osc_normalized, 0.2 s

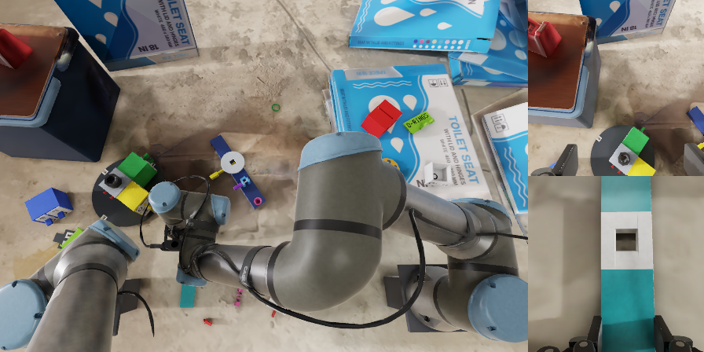R 169 241 14, -26 0 -97, 1 100 0, 44. L 370 506 609, 49 -1 -87, 2 -100 2, 87. Camera 75 7 945, 33 -1 -94, -1 -100 1

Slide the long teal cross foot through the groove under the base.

[0.049, -0.042, 0.240, -0.002, 0.000, -0.062, 0.92, 0.000, 0.000, 0.000, 0.000, 0.000, 0.000, -1.00]
